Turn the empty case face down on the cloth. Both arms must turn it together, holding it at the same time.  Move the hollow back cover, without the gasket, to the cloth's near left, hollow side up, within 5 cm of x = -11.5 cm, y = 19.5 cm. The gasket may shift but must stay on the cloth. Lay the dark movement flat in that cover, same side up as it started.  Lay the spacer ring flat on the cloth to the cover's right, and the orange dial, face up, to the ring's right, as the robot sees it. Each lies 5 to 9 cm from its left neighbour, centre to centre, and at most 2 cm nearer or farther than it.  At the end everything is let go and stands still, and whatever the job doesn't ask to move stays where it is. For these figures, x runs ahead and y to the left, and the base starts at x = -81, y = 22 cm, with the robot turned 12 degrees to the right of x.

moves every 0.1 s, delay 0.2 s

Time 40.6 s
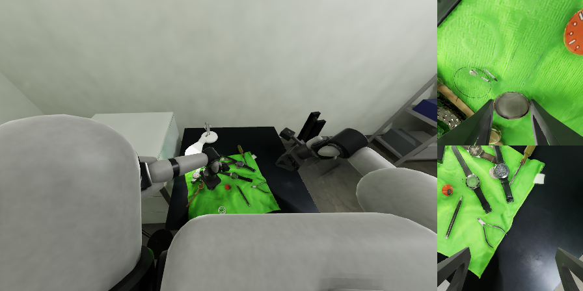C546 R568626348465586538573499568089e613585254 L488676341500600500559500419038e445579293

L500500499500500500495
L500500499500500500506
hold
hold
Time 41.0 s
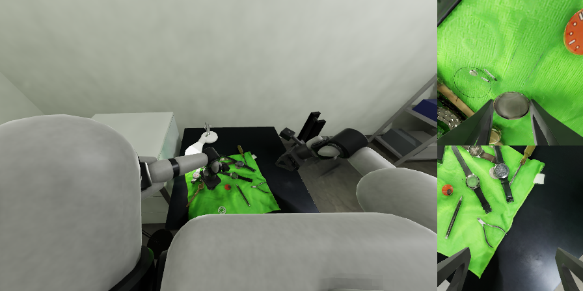C546 R568626348465586538573499568089e613585254 L488676341500600500559500419038e445578293

hold
L500496499
L500492499
L500483499
L495474501
L493477488
L492482477
L491489475
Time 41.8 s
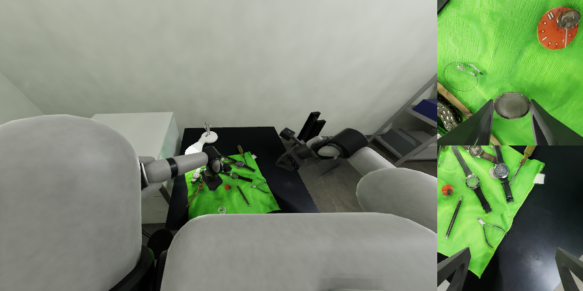C546 R568626348465586538573499568089e613585254 L490671338501600499558498418038e443578292

L490498468
L491498467
L493498467
L492500466
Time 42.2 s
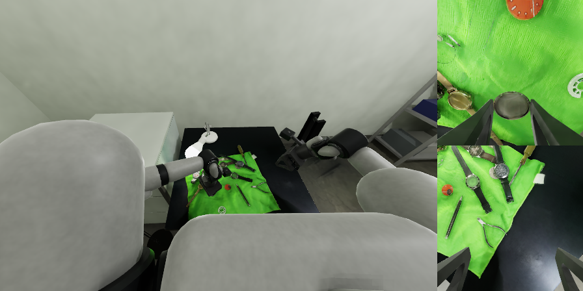C546 R568626348465586538573499568089e613585254 L489667325501600501558500418038e435580285

L492499469
L493499472
L493499481
L494504491
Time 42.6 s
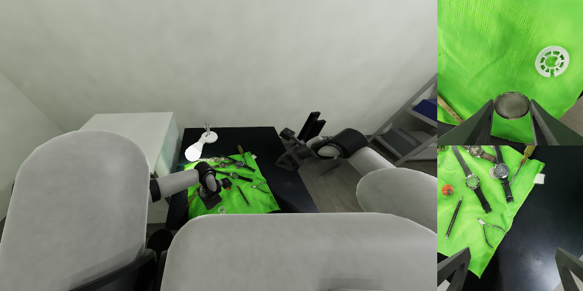C546 R568626348465586538573499568089e613585254 L488668313501600500558499419038e431583278

L495509497
L496510499
L497509499
L498507499e501508492
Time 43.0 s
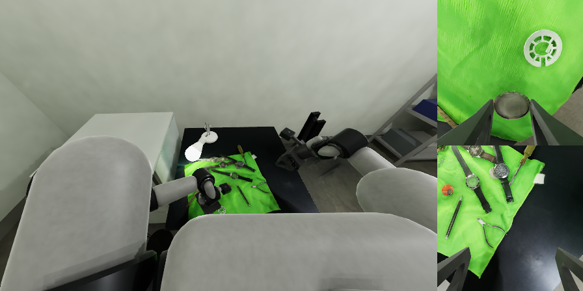C546 R568626348465586538573499568089e613585254 L487670309500600500558500419038e430586273

L499506499e502509491
L500504498
L501503499
L500504502
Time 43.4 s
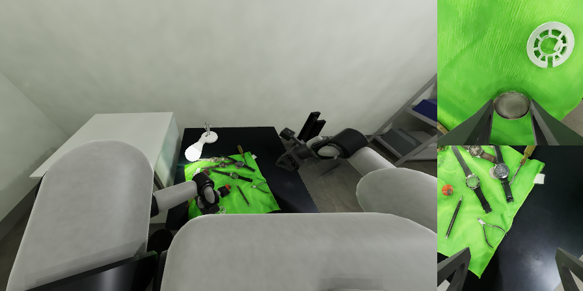C546 R568626348465586538573499568089e613585254 L486675307500600500559500419038e430589271

L500502502
L500499503e501503497
L500498504e501502497
hold
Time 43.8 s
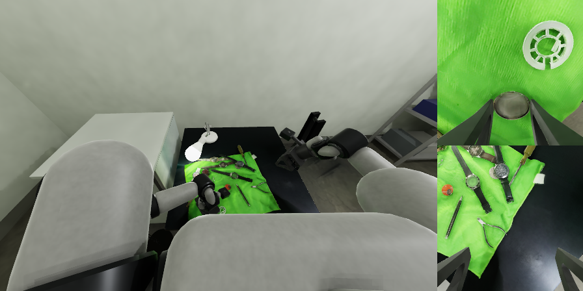C546 R568626348465586538573499568089e613585254 L486676307500600500558500419038e431589271

hold
hold
L498499501
L498499501
L499499501
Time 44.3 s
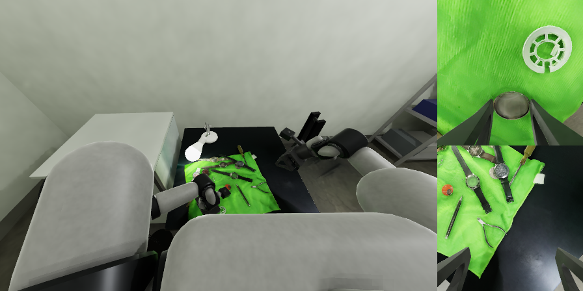C546 R568626348465586538573499568089e613585254 L487676308500600500558500419038e431590270

hold
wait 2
L499499500500500500514
L500499500500500500511
L499499501500500500507
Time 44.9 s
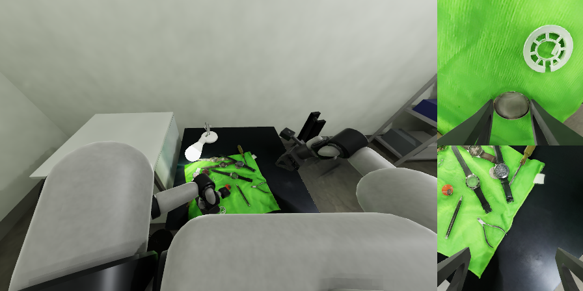C546 R568626348465586538573499568089e613585254 L487676308500600500558500419040e431590270

L499499501
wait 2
L502482504
L505466507500499500500
L516470517501497499500
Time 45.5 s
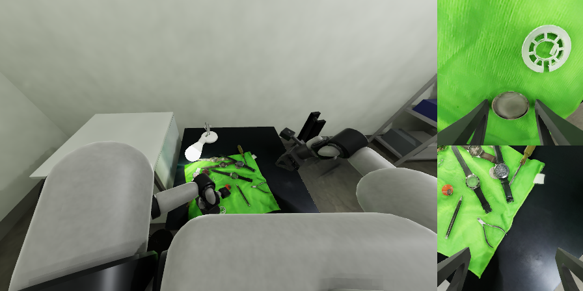C546 R568626348465586538573499568089e613585254 L486675307500600499558499419048e432591270

L522487525501496499500
L528496523500496499500e531519511
L529495524500496499495e530512516
L528494528500496499495
